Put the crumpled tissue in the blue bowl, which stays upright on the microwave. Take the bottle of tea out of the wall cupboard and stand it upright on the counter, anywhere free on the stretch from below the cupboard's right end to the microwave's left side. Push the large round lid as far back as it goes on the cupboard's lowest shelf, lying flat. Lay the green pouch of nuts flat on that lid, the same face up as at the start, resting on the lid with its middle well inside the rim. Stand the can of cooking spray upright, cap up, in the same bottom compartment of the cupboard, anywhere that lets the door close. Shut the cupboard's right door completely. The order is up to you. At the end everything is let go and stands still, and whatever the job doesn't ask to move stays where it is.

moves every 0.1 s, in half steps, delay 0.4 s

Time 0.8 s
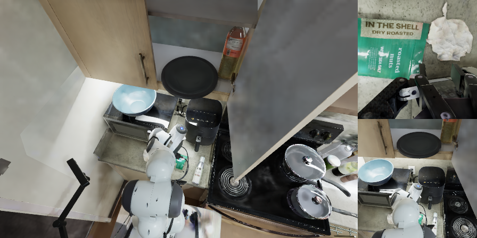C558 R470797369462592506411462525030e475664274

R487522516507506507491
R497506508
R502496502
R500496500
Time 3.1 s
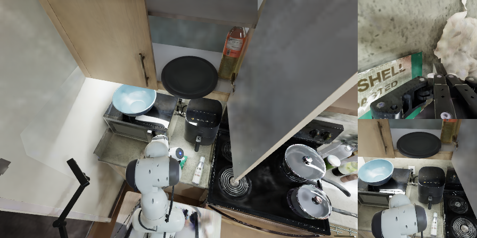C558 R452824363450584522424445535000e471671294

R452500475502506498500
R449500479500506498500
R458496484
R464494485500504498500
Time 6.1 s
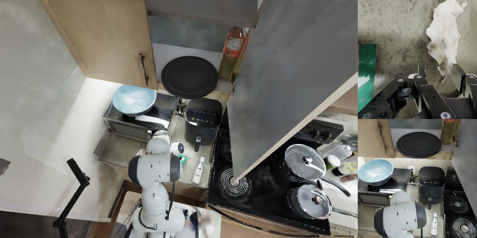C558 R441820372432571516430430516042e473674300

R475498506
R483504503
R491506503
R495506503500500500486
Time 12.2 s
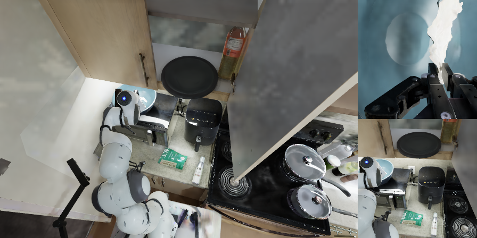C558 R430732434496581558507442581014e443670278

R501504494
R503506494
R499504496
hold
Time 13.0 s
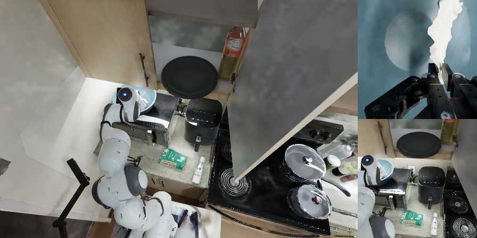C558 R430736436497584555507446584014e441673283

hold
hold
R500500498500500500514
R500498498500500500514
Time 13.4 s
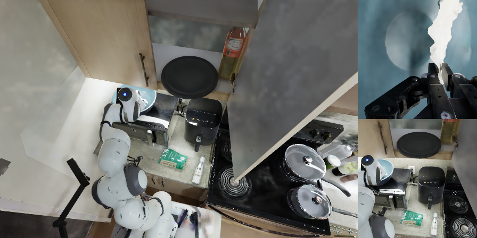C558 R430736436497584554507446584014e440673283

R500498498500500500514
R500498498500500500507
R500472478506498501500
R500446457510496502500
R499436441512494502500
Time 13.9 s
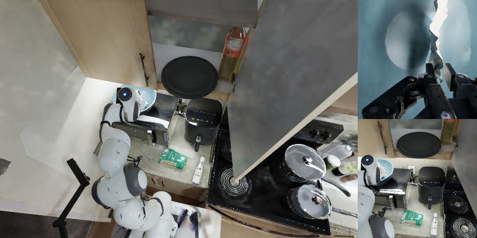C558 R430736436497584554507446584028e441672281

R504460456508498501500
R502452454510498500500
R502468468506498499500
R511464439506492499500
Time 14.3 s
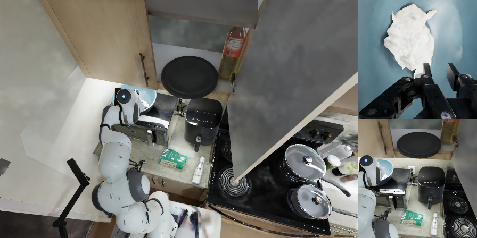C558 R430726429495581559505441581028e444669274

R526470413506486499500
R537464383508480499500
R535482374505476497500
R551510385503474494500
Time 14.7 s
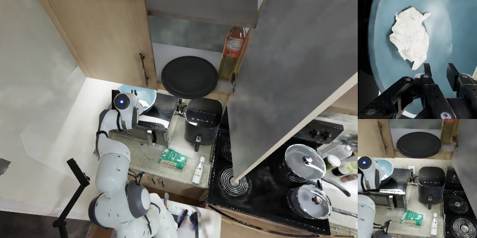C558 R430719421494578562502438578028e445667259

R558520391505470495500
R563548408506466491494
R567568421506462489494
R570592448504464489488
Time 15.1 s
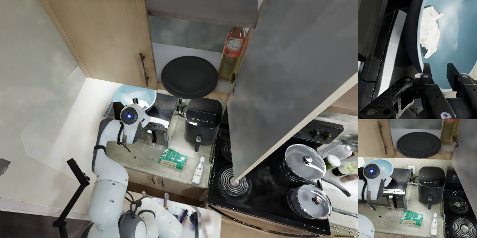C558 R439713397485575564488434574028e446670238

R570596462504464489494
R566600471504464487488
R566600473504464489494
R565602479504468489488
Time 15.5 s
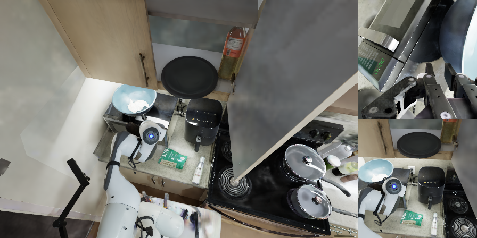C558 R451724381475574562467433567021e452672225

R564604483504470489492
R557604490502476488492
R554600494502480490500
R549596501500482490500
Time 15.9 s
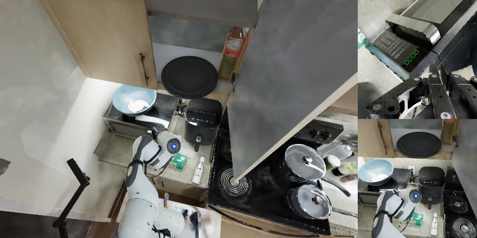C558 R465745374466576556445436553009e463669226

R546600504500486490500
R543598512497490491500
R540598515497492491500
R540598517497490491500
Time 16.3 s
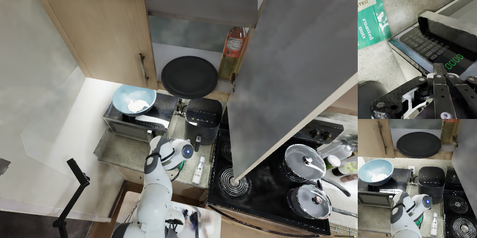C558 R478769372463578550430441540000e472664241

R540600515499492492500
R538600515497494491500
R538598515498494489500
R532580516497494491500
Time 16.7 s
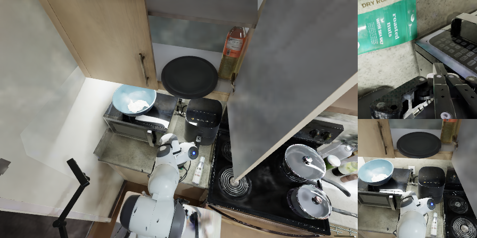C558 R487789373464581546424446536000e476663261

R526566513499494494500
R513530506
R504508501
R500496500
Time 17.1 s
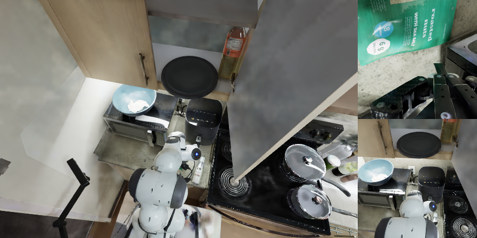C558 R493807375467584543419451534000e478666280

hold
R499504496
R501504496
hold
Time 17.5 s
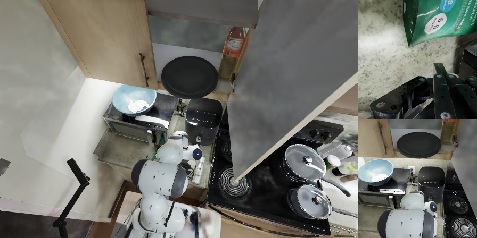C558 R496812377468585542418453532000e478669289

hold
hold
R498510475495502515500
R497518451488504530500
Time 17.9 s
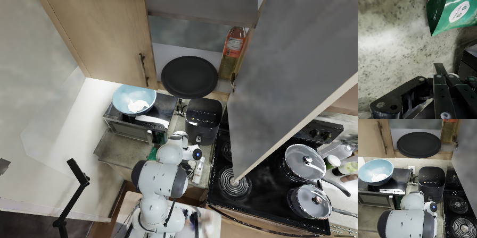C558 R496813376467585542418453532000e479668289

R502524433487502536500
R503520440490502535500
R490528468494502521500
R487538492496500509500
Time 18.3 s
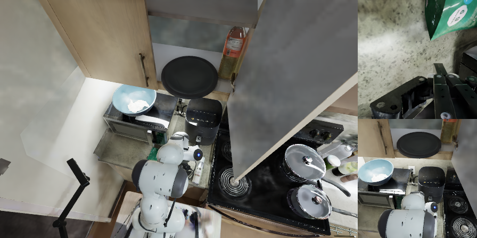C558 R495814374462583540422448535000e480669289

R473532513
R463522516500496502500
R456506517502494500500
R452500516502494500500
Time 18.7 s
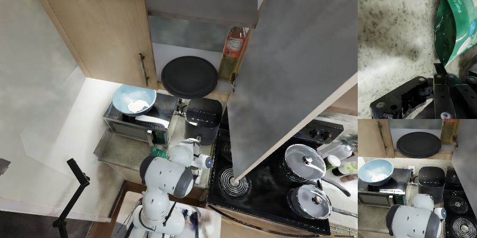C558 R495821363447577535434436540000e484671293

R448500517502492500500
R449500513502492500500
R451500513500492502500
R451500513500492502500
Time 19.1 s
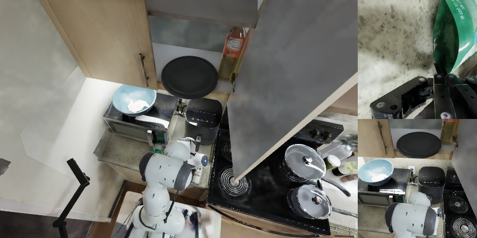C558 R486824366444576533434435537000e483673298

R447500513500490502500
R449500511500490502500
R450502509500490502500
R450502509500490502500
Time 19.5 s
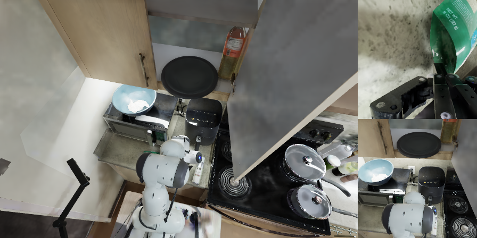C558 R475824369441575529432434533000e480674299

R452500506500488502500
R457500504500488502500
R480474500500492502500
R500452498
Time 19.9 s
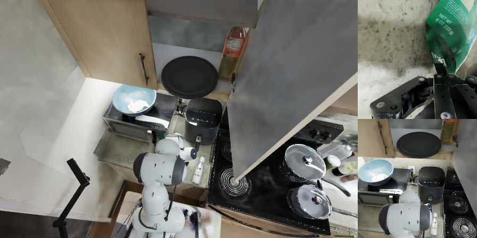C558 R465824370438575524431434528000e477674300

R516428493502500500514
R515426484
R498450445503498509513
R485468414503496515500
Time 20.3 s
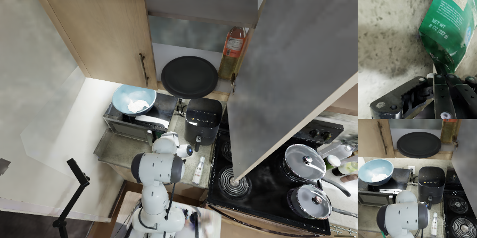C558 R459821371436574520430433524000e476674299

R480484387505496519512
R477482392509498520512
R471484393509498520521
R475492392507498518512
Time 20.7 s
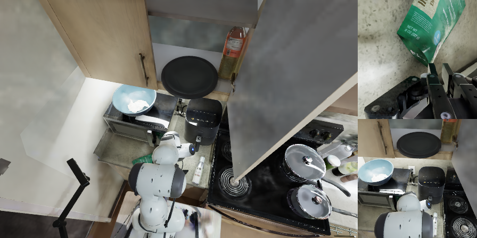C558 R460809365433572520432430522015e477667285

R481512415506500511516
R485534434503500507508
R488550455502500502508
R492552468
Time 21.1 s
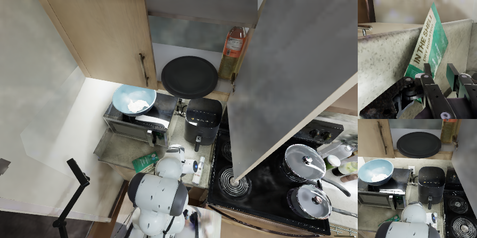C558 R455807342424561521442421518031e478664274

R496528487
R498506500
R499494506
hold
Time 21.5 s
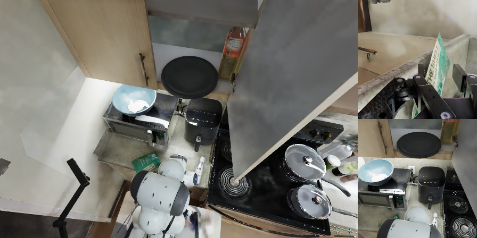C558 R452815327421558521445418517046e480665277

hold
hold
hold
R476504510500504500500
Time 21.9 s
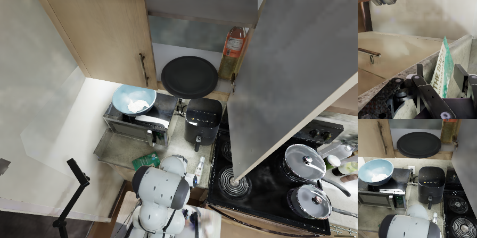C558 R452816327421557522445418516047e480666280

R454510516500508498500
R438518517501508496500
R442518518499510496500
R447516521500510498500
R446516519501508496500
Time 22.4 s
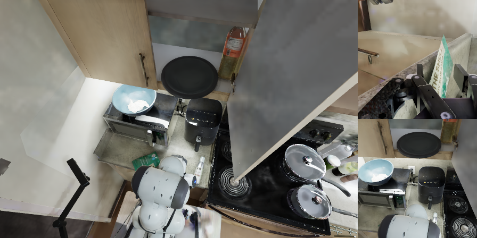C558 R449816328421557524446418517047e479666281

R452518516500508498500
R461516515500506498500
R473518513
R477520512
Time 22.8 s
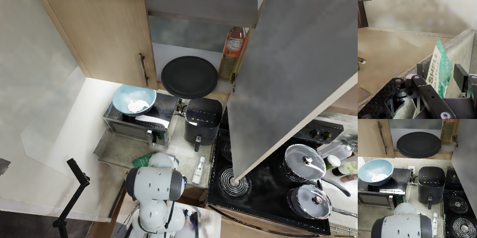C558 R436819332425559529445419521047e474667285

R476520510
R476520510
R476518510
R478520510
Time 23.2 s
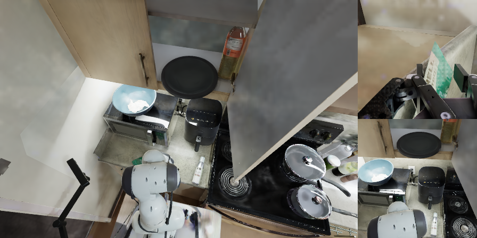C558 R429822335426559531445419522047e470668289

R486512508500500500480
R493504503500500500480
R500496500500500500460
R502494500500500500466
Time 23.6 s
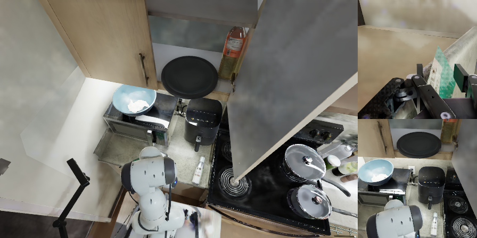C558 R425826336426559531445420522047e468671294

R500492498498500500475
R501494496498500500483
R501484496499500504488
R498470498503500509489
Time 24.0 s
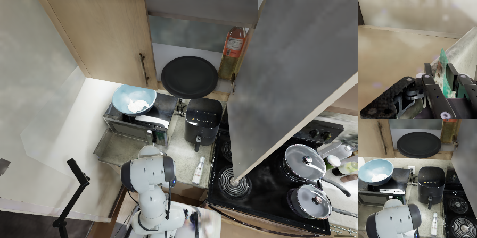C558 R424826337426559531445419522017e467672296

R498458500504500511490
R500458500506502511492
R500452500507502518495
R502446502508502524500
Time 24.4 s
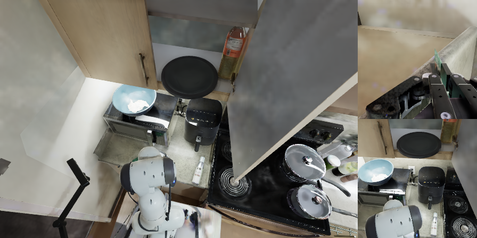C558 R422822337424556532448417521008e468670292

R505442505510500524500
R503448505510500522500
R500470502506500513498
R500490500
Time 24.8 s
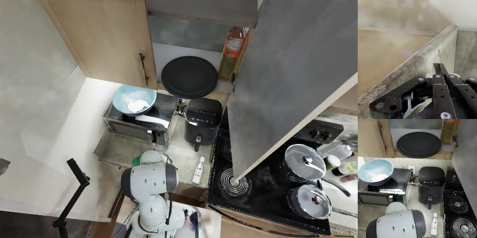C558 R422812338418545536459411518002e471667286

hold
hold
hold
hold
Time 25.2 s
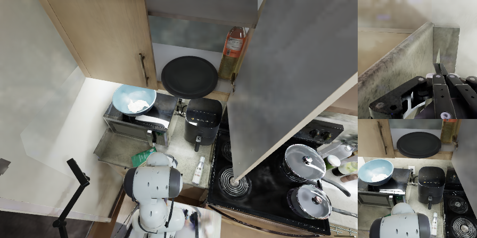C558 R423806339414535538468406514002e473667284

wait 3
R524478492502496502498
R549458487501492506498
R580432482502488511498
R588424475504486511498
R588422473502484511498
R588422475502484511498
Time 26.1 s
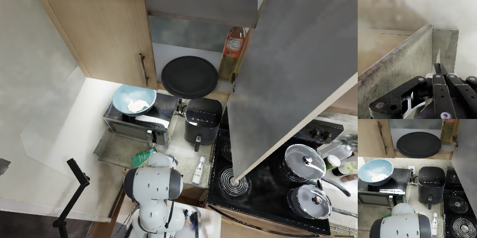C558 R426802338413534535469406512002e475665279

R580416482502486511498
R577410488501490508498
R561394499501500504498
R551382509500506502498
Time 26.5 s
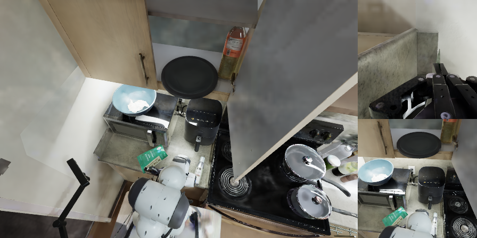C558 R442788333408527528474404507002e479663265

R533374522500514500498
R523374529498518498498
R515372529498522498498
R513372527498522498498
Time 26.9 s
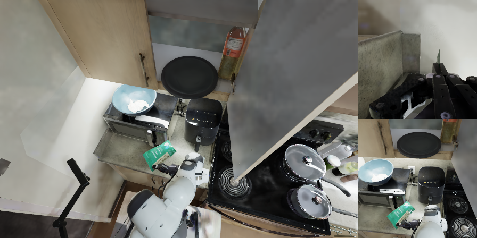C558 R458765333406522526478403505002e476664246

R515372521500522500498
R513370517500520502498
R513368506501518504498
R512366500503516505498
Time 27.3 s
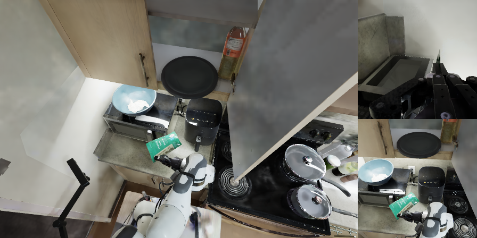C558 R462741338410524537477403509002e465670225

R511366496503516505498
R509368494503518505498e457534478
R509366494503518505498e462528487
R511368494503516505498
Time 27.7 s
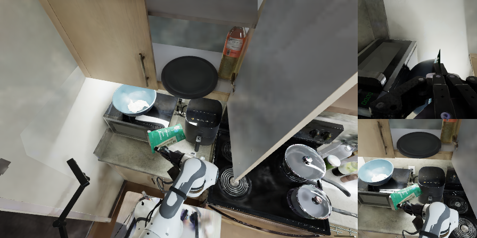C558 R466711340417523551480403511002e452681210

R511366494503516505498
R513366496503516505498
R513366494503518505498
R513366496503516507498
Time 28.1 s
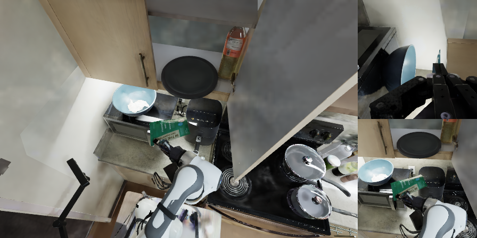C558 R468683338424520562483402511002e445688205

R516370511501518504498
R519374528499520504498
R523402563498520502498e517458542
R525430584498520500498e519454550
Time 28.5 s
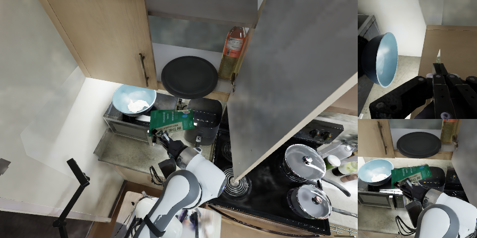C558 R470659336431517570487401511002e442688206

R528470605494518499498
R525486608494518499498
R525498610492518497498
R525502610494516497498
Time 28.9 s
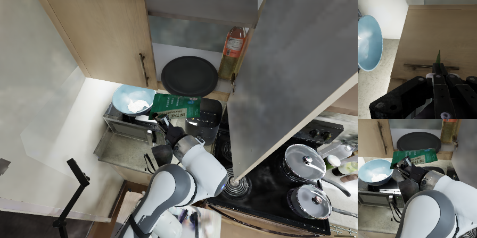C558 R475636346443517580490402514002e443682214

R523502608494516497498
R527504609494516497498
R525502608492516497498
R525502610492516497498
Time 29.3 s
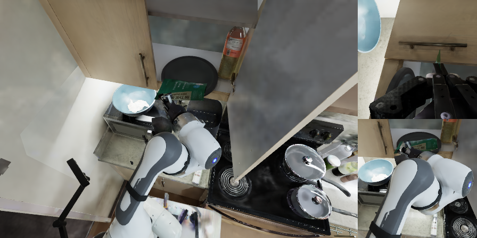C558 R479635366453523585490403520002e445674224

R527502611492516497498e540472570
R523504610492516497498e544476571
R521504599494514497498
R520506591494514499498
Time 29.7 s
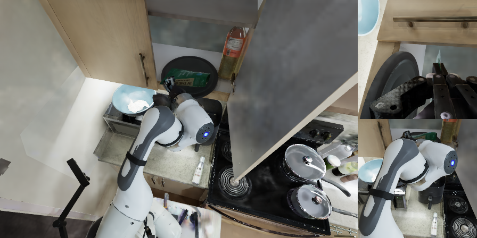C558 R485638391464529589490404527002e450668240

R516514560496510499498
R509518540
R504526521
R505530519
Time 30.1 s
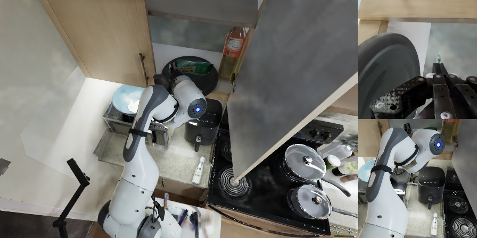C558 R489640411475535590491406533002e457664252

R501534518
R501534518
R500518510
R501502504
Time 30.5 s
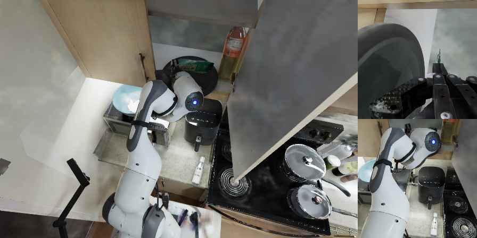C558 R490645417476536590491407535002e459663257

R502492502
R502496502
hold
hold
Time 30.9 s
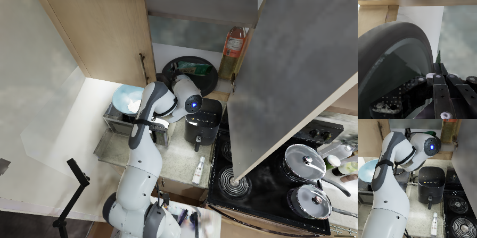C558 R490650419477536590491407535002e460663257

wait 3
R500500502499504508498
R500500502497508516498
R499502504498508520498
R499502504498508520498
R501502504499508518498
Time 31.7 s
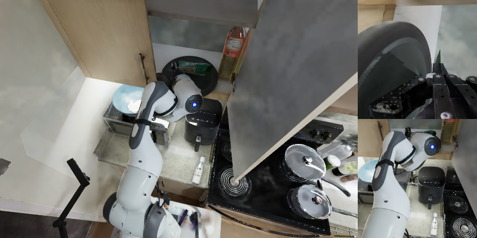C558 R490649419476535591494406535002e460663257

R499500504497508518498
R500500502493504507528
R502500498489500496528
R504498501474496485540
